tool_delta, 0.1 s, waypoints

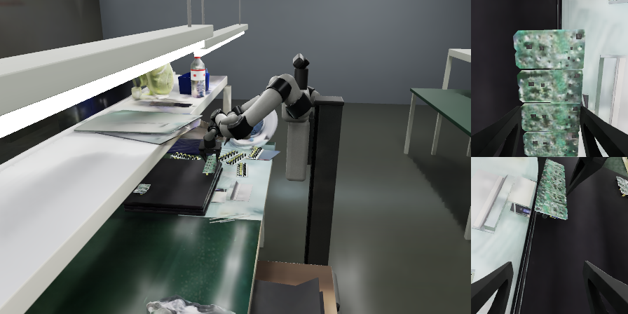R -86 672 2077, -20 51 -84, -95 -32 2, 62. L -116 712 1907, 5 96 27, 99 -1 -12, 53. Camera 855, 0 34 94, 100 0 0

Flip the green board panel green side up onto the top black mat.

R474517500511493529506 L519478523501496502460
